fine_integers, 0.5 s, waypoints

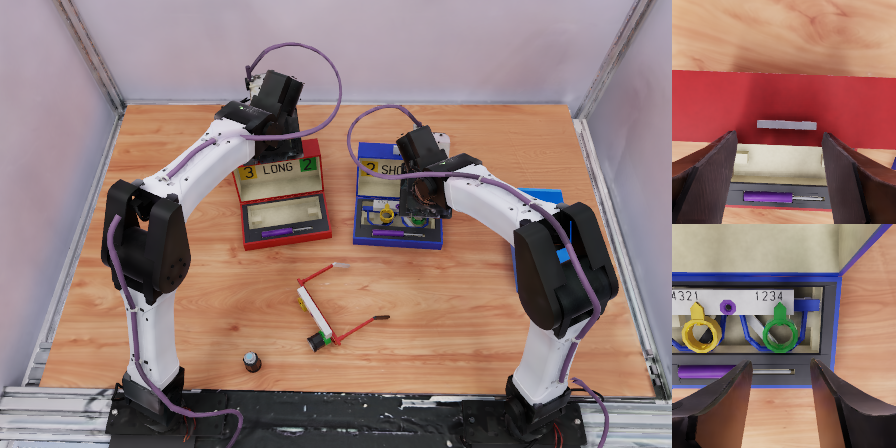R 387 -150 78, 52 -4 -85, -5 -100 1, 44. L 474 149 147, 64 15 -76, 21 -98 -1, 62. Camera -184 -10 942, 53 3 -85, 3 -100 -2
38662,-14987,7794,30010,-787,8471,4446,47360,14949,14679,-28484,-2945,-10608,6161

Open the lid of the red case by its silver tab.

38651,-14991,7798,30010,-785,8480,4528,46557,14326,11705,-28687,-2864,-11066,6188
